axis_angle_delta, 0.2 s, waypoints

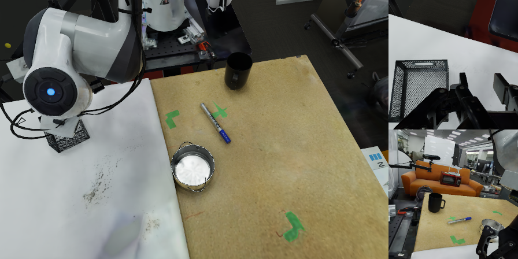R 361 -290 141, -59 -19 -78, -32 95 2, 39. Camera 820 -67 701, -46 10 -88, 21 98 0

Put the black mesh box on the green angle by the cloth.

position: 0.2 -1.3 -0.9; rotation: -0.48 0.63 0.62 1.7; gripper: 4.0
